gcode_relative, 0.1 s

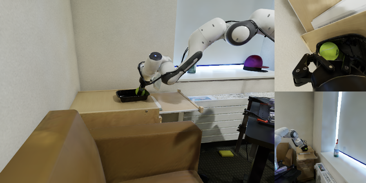R 841 177 35, 52 -29 -80, -25 85 -47, 75. Camera 183 1073 424, 57 -75 -33, -80 -61 0

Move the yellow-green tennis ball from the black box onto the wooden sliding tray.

G91 G1 X0.7 Y-0.2 Z-0.3 A-0.2 B0.0 C-0.1 S34.3
